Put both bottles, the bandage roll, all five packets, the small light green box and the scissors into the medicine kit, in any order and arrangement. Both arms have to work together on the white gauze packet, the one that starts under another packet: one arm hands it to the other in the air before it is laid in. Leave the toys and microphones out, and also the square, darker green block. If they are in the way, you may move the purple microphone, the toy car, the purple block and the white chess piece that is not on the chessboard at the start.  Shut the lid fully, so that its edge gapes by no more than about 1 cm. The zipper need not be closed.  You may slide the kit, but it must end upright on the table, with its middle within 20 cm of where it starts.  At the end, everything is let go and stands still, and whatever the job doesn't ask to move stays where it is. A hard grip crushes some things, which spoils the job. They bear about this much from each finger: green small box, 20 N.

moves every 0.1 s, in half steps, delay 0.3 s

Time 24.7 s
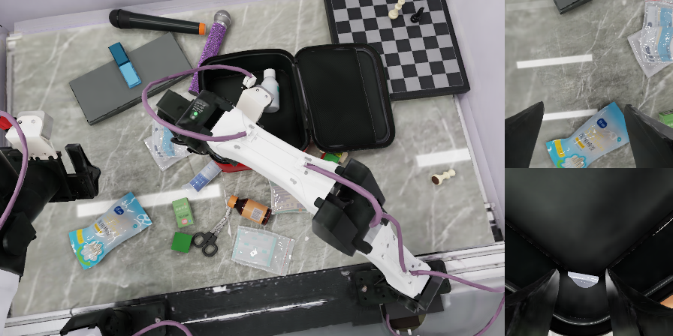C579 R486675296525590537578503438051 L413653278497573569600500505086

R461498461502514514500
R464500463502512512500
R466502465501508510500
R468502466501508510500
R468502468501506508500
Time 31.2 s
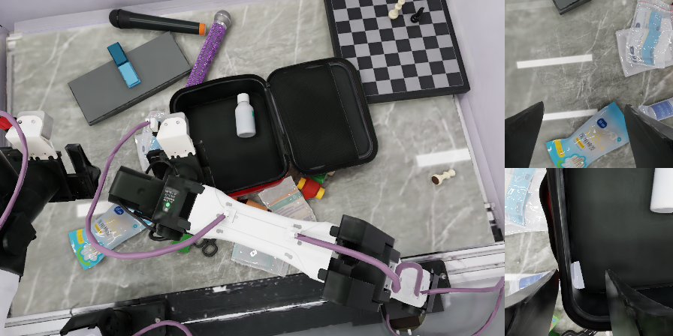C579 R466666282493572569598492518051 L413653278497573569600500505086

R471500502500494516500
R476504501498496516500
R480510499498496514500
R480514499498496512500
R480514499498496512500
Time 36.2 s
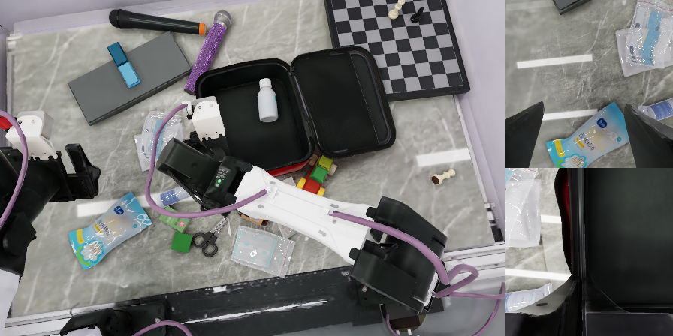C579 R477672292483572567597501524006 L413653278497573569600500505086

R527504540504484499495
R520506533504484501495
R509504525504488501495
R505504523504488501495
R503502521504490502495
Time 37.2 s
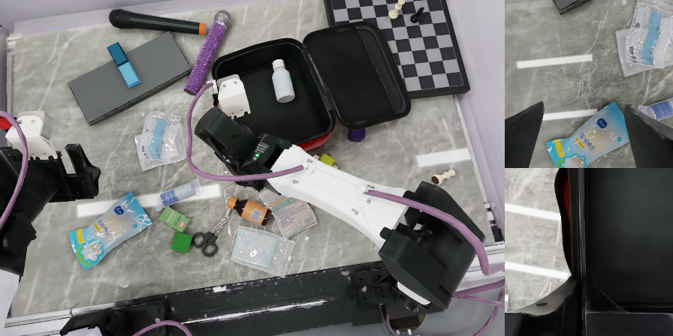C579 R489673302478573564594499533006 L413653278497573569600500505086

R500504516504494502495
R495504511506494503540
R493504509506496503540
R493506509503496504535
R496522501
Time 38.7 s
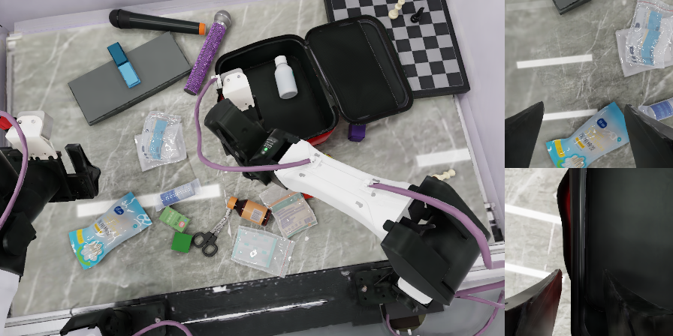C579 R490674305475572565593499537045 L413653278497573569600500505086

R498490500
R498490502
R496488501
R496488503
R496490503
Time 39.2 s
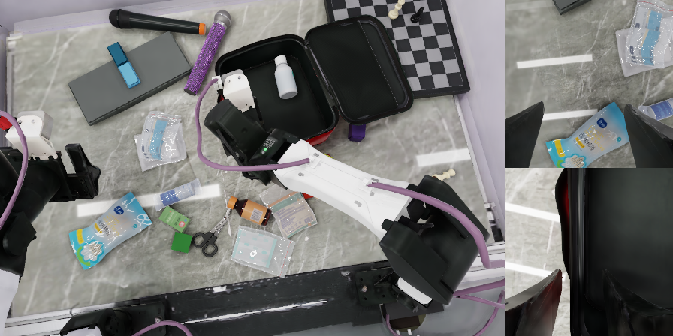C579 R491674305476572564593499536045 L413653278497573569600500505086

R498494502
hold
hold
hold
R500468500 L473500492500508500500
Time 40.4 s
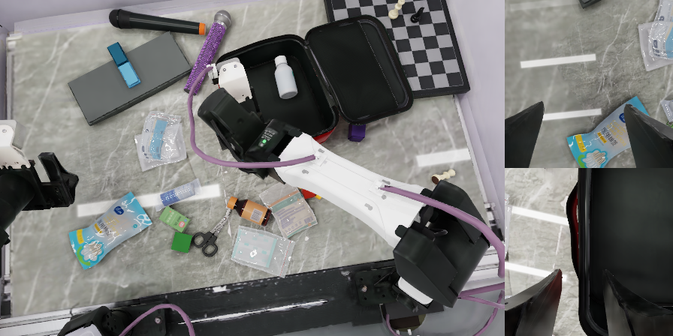C579 R489664306475572565593500536045 L401653274498573569600501503086

R478464455497462494500 L520496505501520496500
R464472449499450494500 L515496506501514496500
R453484444499442496500 L513496506501510496500
R447492439499438496500 L511498505501510496500
R445502439498438498500 L510498503501508496500
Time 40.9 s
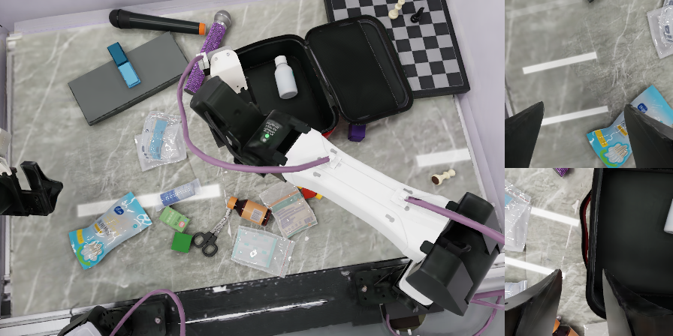C579 R487654304471572563590499543045 L395653272504573568600501493086

R445508441500436498500 L508500503
R450514449500436500500 L506500501
R453520456500436500500
R457530456500436498500
R457540454499436496500
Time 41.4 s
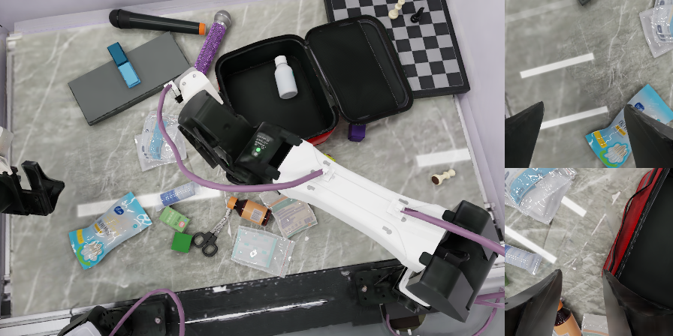C579 R478654294455575549572498570045 L396653273508572568599500489086

R454552450499434496500
R452562449497434496500
R450562449497434496500
R448558449496434498500
R446550449498432500500
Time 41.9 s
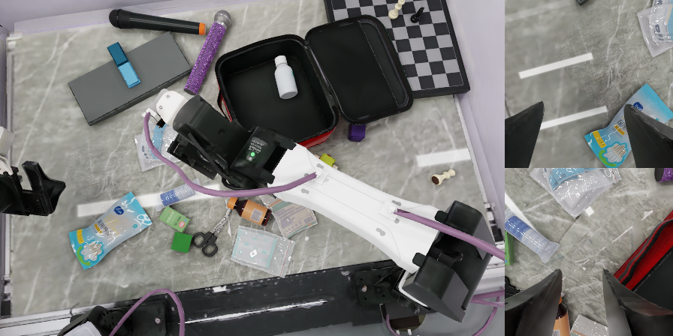C579 R472656287443576532545497589045 L397653272509573568599499488086

R444542448498432502500
R448542447498432500500
R453546444496434498500
R461548445494436497505
R469548446493442495505
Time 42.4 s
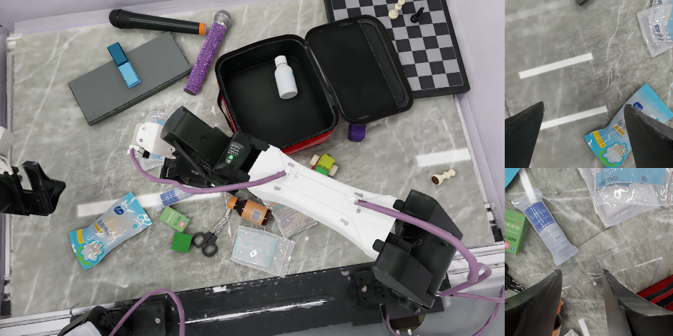C579 R464665280438578511513497599045 L397653272509573568599499488086

R476544451492448497500
R485532462492462497500
R489528462492468497505
R490526466492470497505
R488528466492472499500
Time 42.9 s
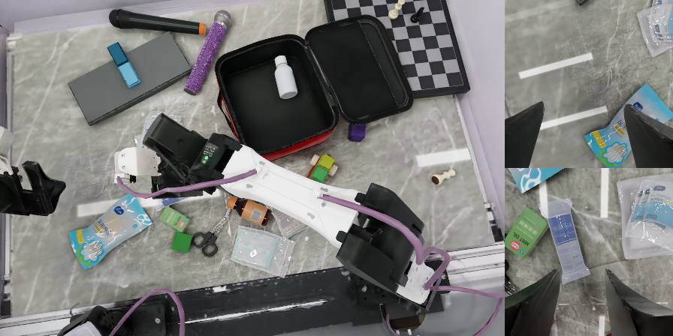C579 R457671274439579492483497599049 L397653272509573568599499488086

R490532464492472497500
R492534465490472497500
R490530464490472497500
R492526469490476499500
R498522471490482499500
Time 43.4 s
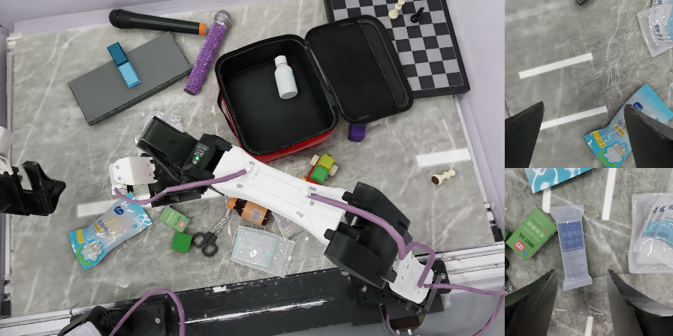C579 R455673272441580485472497596054 L397653272509573568599499488086

R501520474490486499500
R501518478492488499500
R501518478492490499500
R501518478492490499500
R501518480492492499500
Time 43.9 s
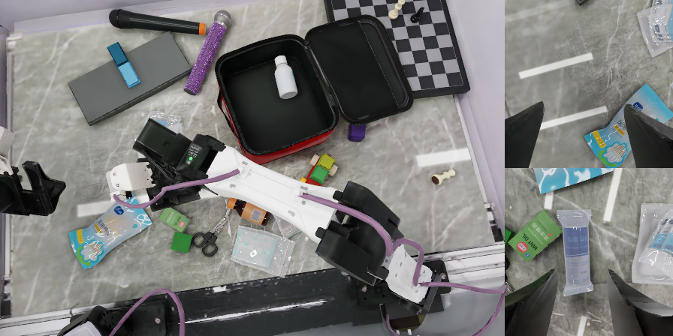C579 R454674270443580481465497594054 L397653272509573568599499488086

R502516486494494497500
R503510492
R502504496
hold
R498494502
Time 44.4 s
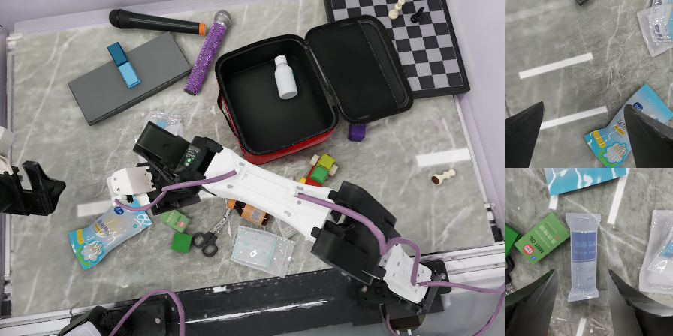C579 R453676268444579476461500592054 L397653272509573568599499488086

R498494504
R498496504
R498496504
R498496502
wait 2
R501524506
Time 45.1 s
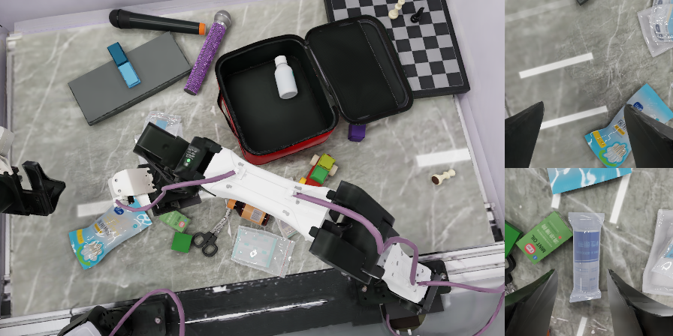C579 R454677267445580475461501592054 L397653272509573568599499488086

R503550508
R503568508
R505588505
R508584503
R506566503
R503540504
R501524504
R504520502500500502494
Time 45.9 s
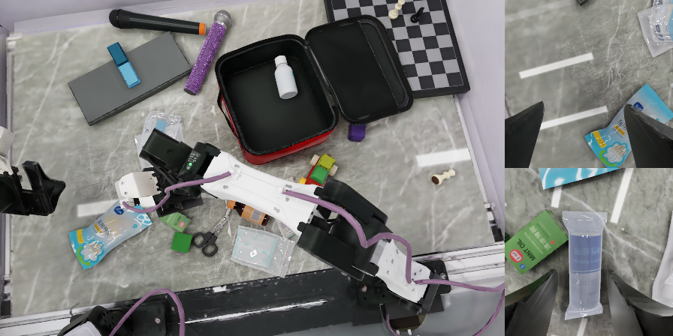C579 R454686267445580475461502592054 L397653273509573568599499488086

R506520501500500500494
R508522499498500500488
R510522499498500498488
R510520499498500498488
R506510501500500500488
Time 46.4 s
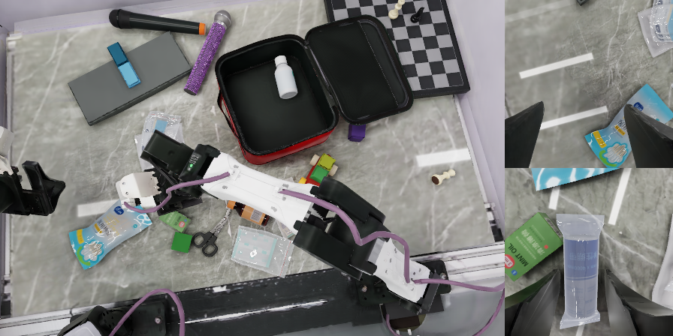C579 R453687268444579476461500592048 L397653273509572568599499488086

R506510501498500498488
R508510499499500496488
R510510499499500496488
R510510499499500496488
R510510499499502496494
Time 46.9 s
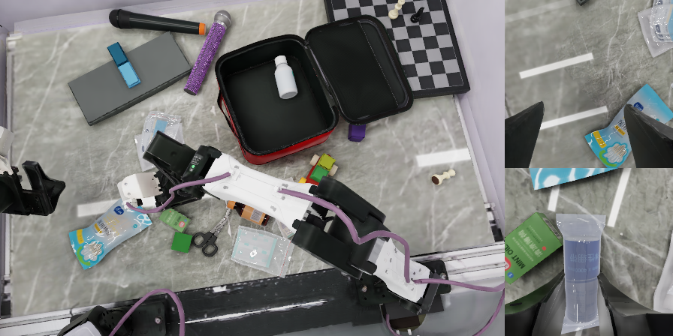C579 R452688268443578476460499592030 L397653273509572568599499488086

R510510499499502496494
R510496499499502494494
R510482499499502494504
R510458499
R508434499
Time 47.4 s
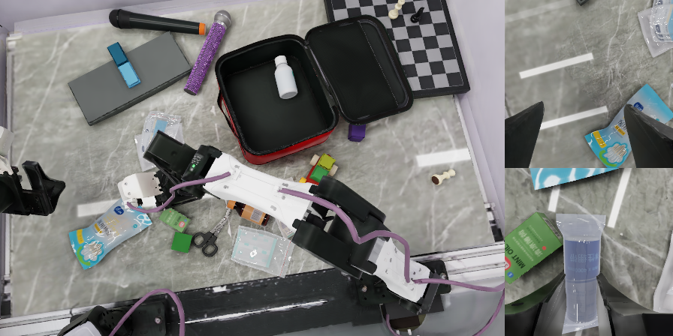C579 R452688268443578475460500592029 L397653273509572568599499488086

R506404501
R499374504
R487376510505502507500
R484394512509502511500
R489416511509502511500
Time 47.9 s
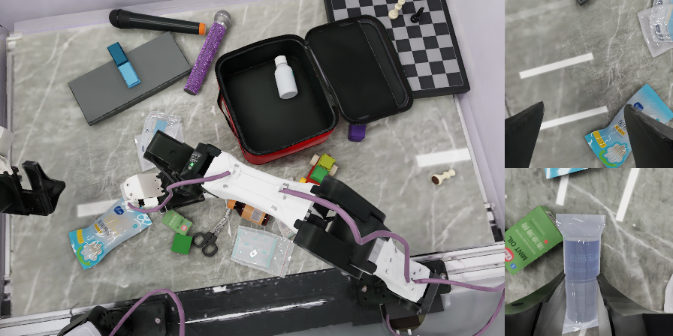C579 R456687266448581472460506591029 L397653273509572568599499488086

R489424511509502511500
R484424512510502513500
R480422514510502515500
R478426515510502515500
R480438514508502515500
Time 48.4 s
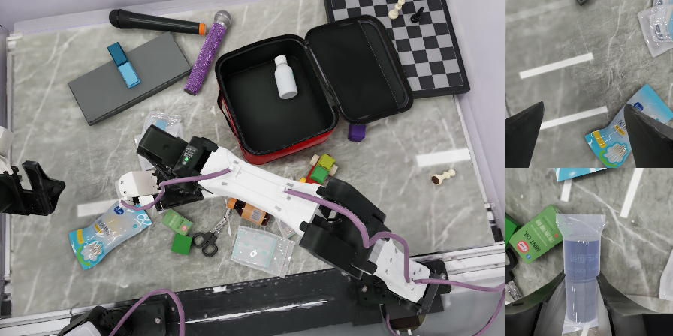C579 R456682266451582471460508591029 L397653273509572568599499488086

R487466508505502509500
R498498502
R500518502
R500520500
R500520500
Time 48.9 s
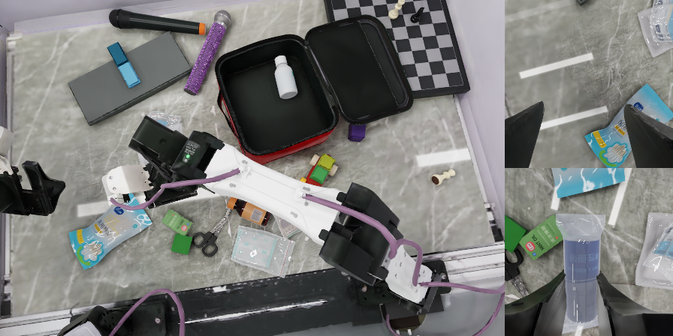C579 R454670268444579475460500592029 L397653273509572568599499488086

R500520500
R500518500
R500518500
R500518500
R500516500
R500510500
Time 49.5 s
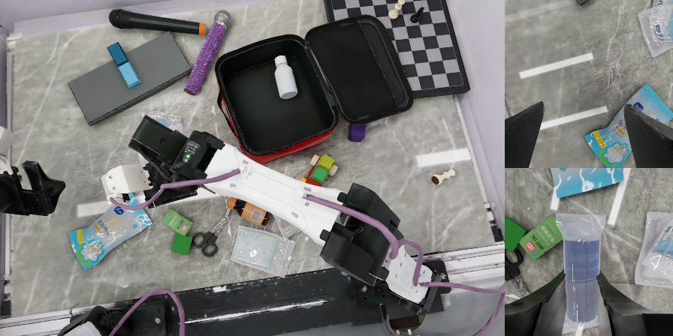C579 R454670268444579476460500592029 L397653273509572568599499488086

hold
hold
hold
R514476518500516500500
R526454534500532500500
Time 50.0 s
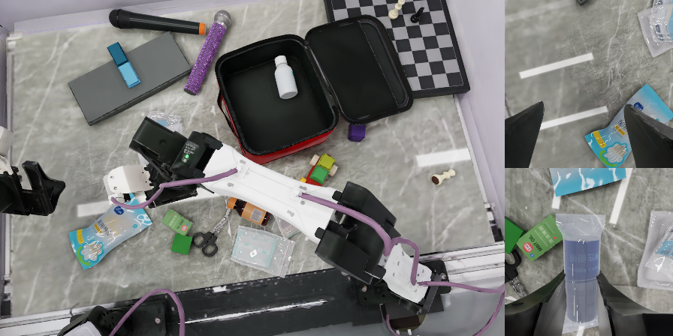C579 R454672268445579475461501592029 L397653273509572568599499488086

R540436551500546500500
R548414563502554502500
R548398567505556505500
R546398568507558507500
R550416567505558505500
R556436568504558502500
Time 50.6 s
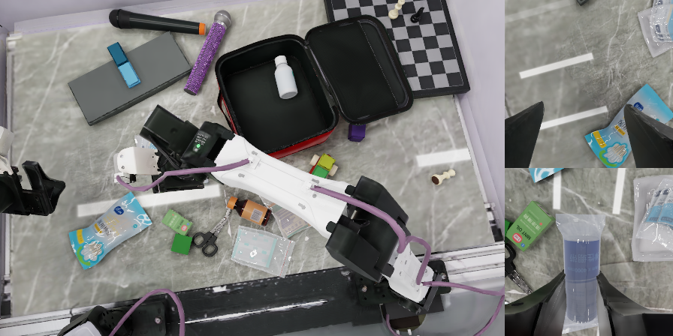C579 R459670275443581485480504598029 L397653273509572568599499488086

R561452572502558502500
R563456575504558502500
R562460579506558503500
R560460578507558505500
R543462556507542505500
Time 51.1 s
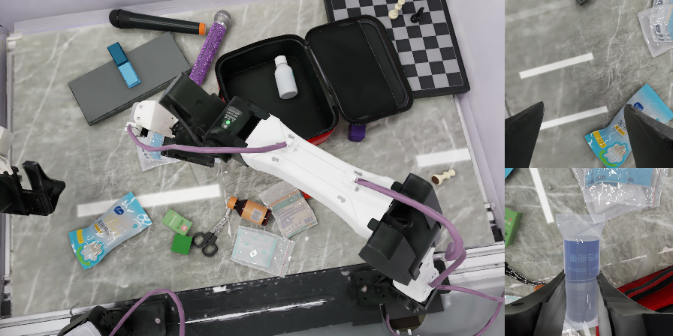C579 R468660289442581506514503599029 L397653273509572568599499488086

R545464556507542505500
R547462560507544505500
R538462549507536505500
R547464558507540505500
R550464563507544505500
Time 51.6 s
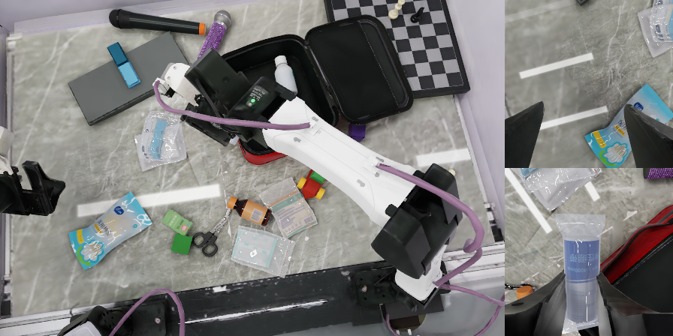C579 R478659301447582523542502591029 L397653273509572568599499488086

R540462551509536505500
R545462560509540505500
R548462567510544503500
R535462555510536503500
R542462566510540503500
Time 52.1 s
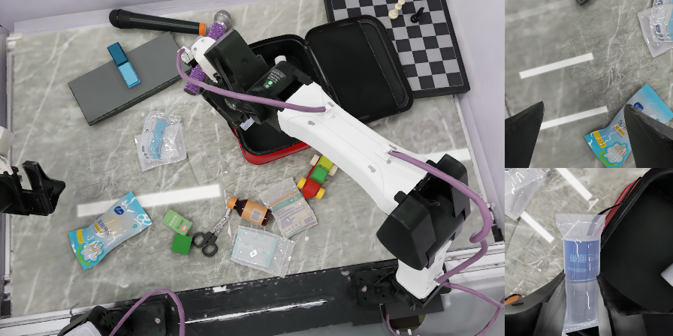C579 R486659312454582534562502578029 L397653273509572568599499488086

R545470570508544503500
R538480553506536501500
R547494560502542498500
R555502561501546496500
R552516563501546496500
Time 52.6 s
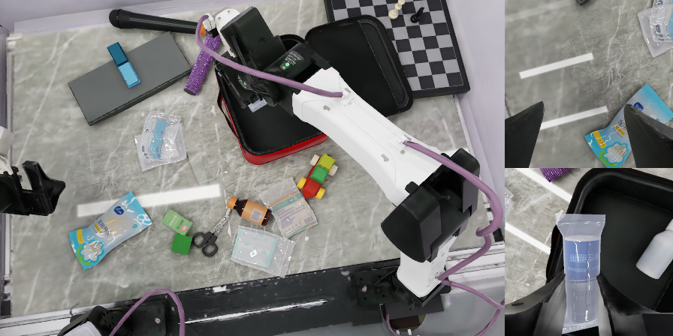C579 R493655323461580546578502562029 L397653273509572568599499488086

R555534561502546496500
R543558542502532496500
R523574525504520497500
R510576513504510499500
R503582510504506499500
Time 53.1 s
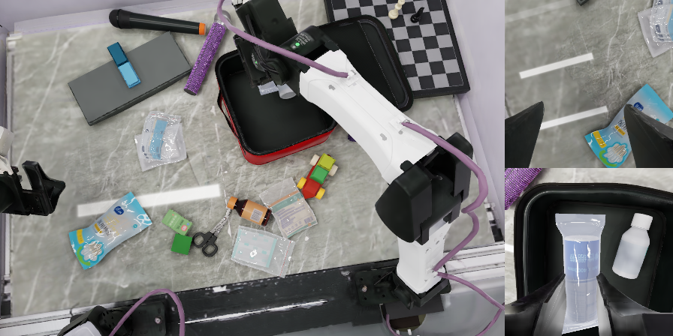C579 R502659334474580554591502541029 L397653273509572568599499488086

R498574512506504499500
R498566514508504501500
R500550512508504499500
R500540512508504499500
R500532512508504499500
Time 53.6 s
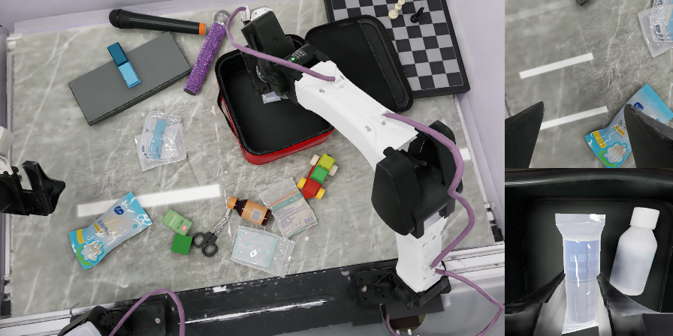C579 R504674334478581554593501537029 L397653273509572568599499488086

R501530510506504499500
R503532506
R506532503
R506528503
R506526501
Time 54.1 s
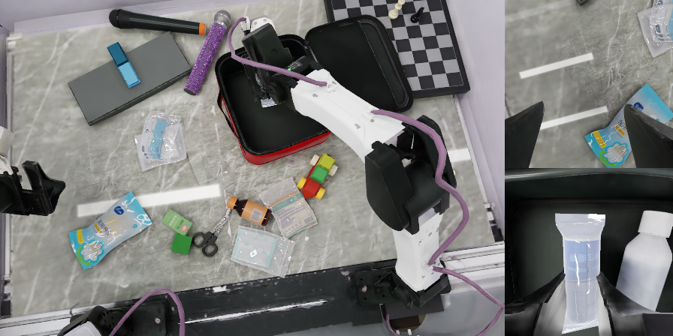C579 R504681336477580555593502536029 L397653273509572568599499488086

R506526503
R506524501
R506518501
R506514501
R506508501502502496514
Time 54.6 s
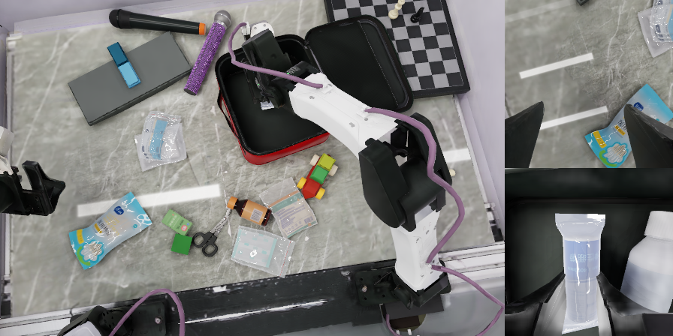C579 R503685336477580555593502536029 L397653273509572568599499488086

R506508501502502496509
R508510499502502496507
R508508499
R506506499
R505506495
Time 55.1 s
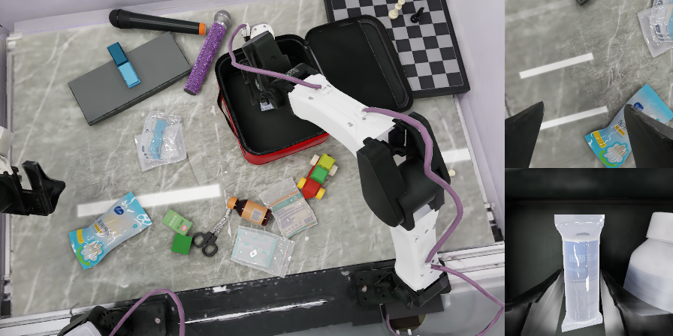C579 R503686336477580556593502536039 L397653273509572568599499488086

R505506495
R503506492
R503506492
R503506492
R503506492
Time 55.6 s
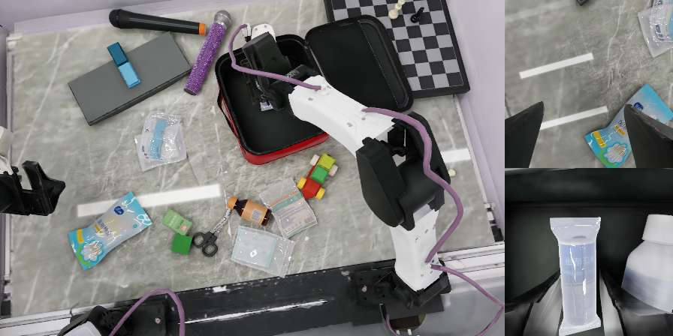C579 R504686337478578558594500535038 L397653273509572568599499488085

R503506492
R503506492
R503506492
R503504492
R503506492
R503506492
R503504492
R503504494
R503504494
R503466494
R503430494
R501392496
R496356503
R486358518511500507500
R478330531518500514500
R476354533522500515500
R476340533522500515500
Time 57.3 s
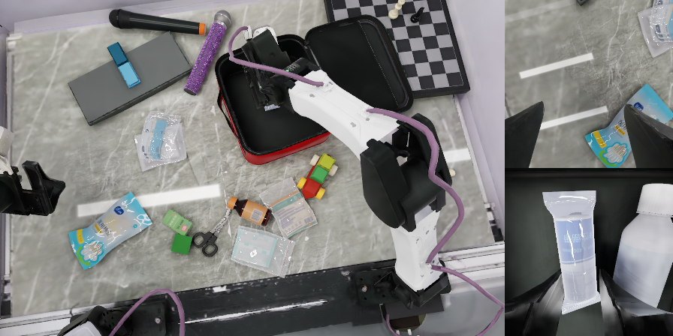C579 R507684332484586549594497535038 L397653273509572568599499488086

R476362531522500515500
R474358527522500515500
R471358522522500517500
R464362510522496515500
R456364498522492515500
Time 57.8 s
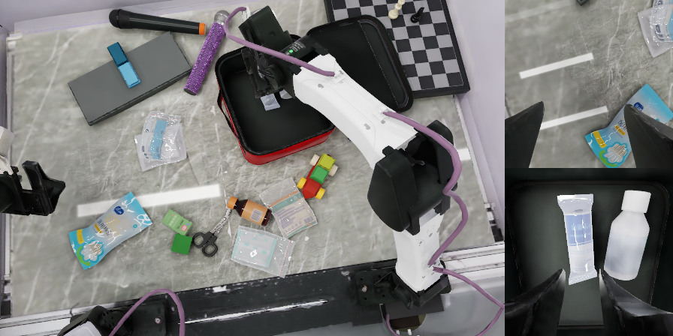C579 R507671332485586548594497535038 L397653273509572568599499488086

R441382476520486515500
R431394459520482515500
R424402452520480517500
R438410468520486517500
R442424466518486516500
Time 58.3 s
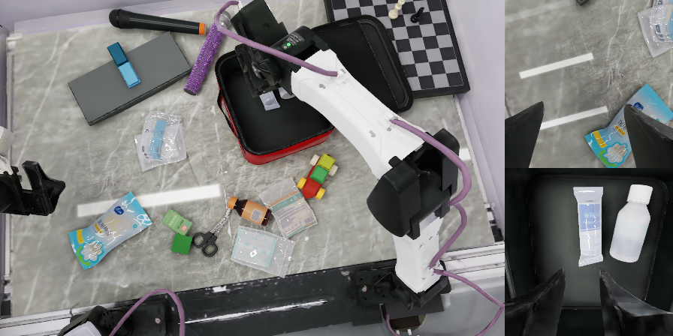C579 R504663327484587546592496539038 L397653273509572568599499488086

R442438464516486514500
R437446454514484514500
R441440470516488516500
R434438465516486518500
R434440463516486518500
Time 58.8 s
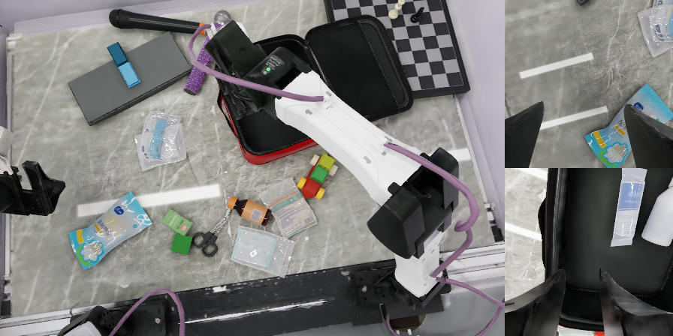C579 R495661315480588543587496549038 L397653273509572568599499488086

R431446455516484518500
R441444470516488520500
R432448467515488522500
R427450468515488522500
R420454462515486524500
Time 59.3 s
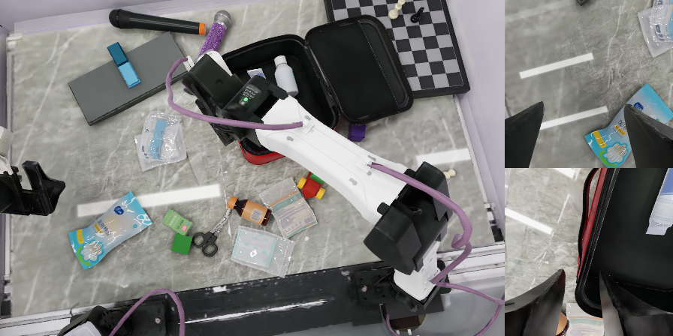C579 R488663302478590538581495559038 L397653273509572568599499488086

R429450475515490526500
R423456468515488526500
R419456467513488526500
R413460459513486526500
R421456474513490528500
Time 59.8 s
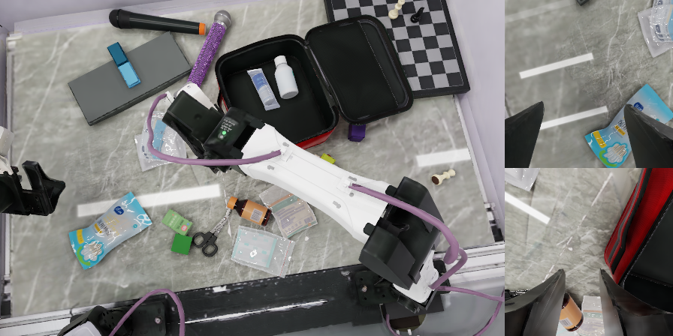C579 R481667290476591534573494568038 L397653273509572568599499488086

R418464465511490526500
R418474463509490523500
R413480455507488523500
R421482470507490523500
R416490463505488521506
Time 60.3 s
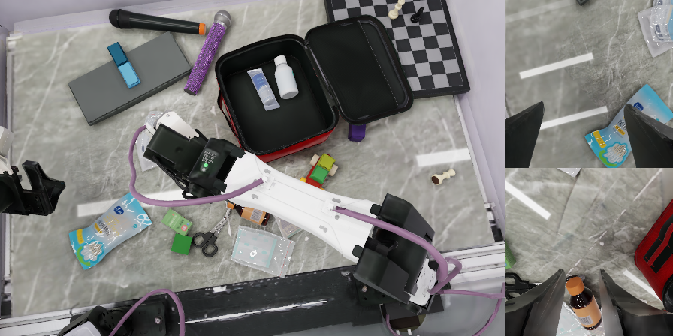C579 R474669278473591531566494575038 L397653273509572568599499488086

R414498461503488521506
R409500454501486520505
R412490464503490523500
R410478466503490525505
R411468474504492529505
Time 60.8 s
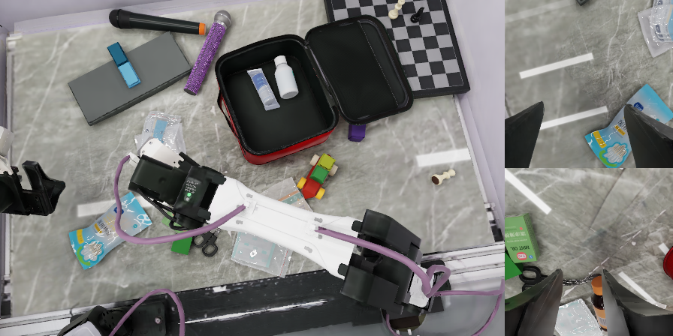C579 R468673268471592527559494581043 L397653273509572568599499488086

R412464481504494529500
R417466483503496527500
R419468488503496527500
R425468490503496527500
R433466491501498524500
